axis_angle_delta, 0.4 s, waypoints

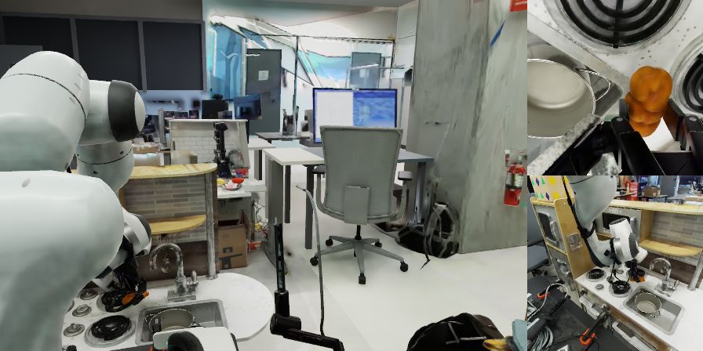R 689 -25 130, 29 -14 -95, 74 66 13, 39. Camera -366 -193 719, 95 -21 -22, -21 -98 0

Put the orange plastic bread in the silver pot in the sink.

position: -5.0 -9.0 -2.3; rotation: 0.39 0.92 -0.05 13.1; gripper: 0.0
